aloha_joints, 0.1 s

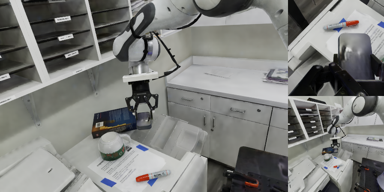R joints -24 34 0 -94 18 101 27, 546 -149 177, -27 47 -84, 87 50 0, 58. Camera 174 400 622, 49 -75 -46, -87 -48 -13
[-0.412, 0.589, 0.002, -1.643, 0.320, 1.760, 0.477, 0.66]

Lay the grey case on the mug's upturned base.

[-0.381, 0.707, 0.019, -1.504, 0.498, 1.834, 0.755, 0.21]
